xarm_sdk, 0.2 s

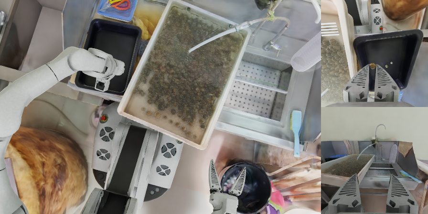R 335 -410 254, 92 3 -38, 2 -100 -2, 119. L 619 131 170, 21 -2 -98, 7 100 0, 22. Camera 374 -127 1400, 10 3 -99, 25 -97 0
right.set_servo_cartesian([334.8, -410.1, 254.0, -176.7, -67.4, -1.9])
right.set_gripper_position(843)
left.set_servo_cartesian([619.0, 130.7, 169.6, -179.7, 12.1, 176.1])
left.set_gripper_position(153)

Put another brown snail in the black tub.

right.set_servo_cartesian([334.9, -410.0, 254.0, -176.7, -67.4, -1.9])
right.set_gripper_position(842)
left.set_servo_cartesian([649.4, 151.0, 125.7, -179.5, 14.6, 177.6])
left.set_gripper_position(142)
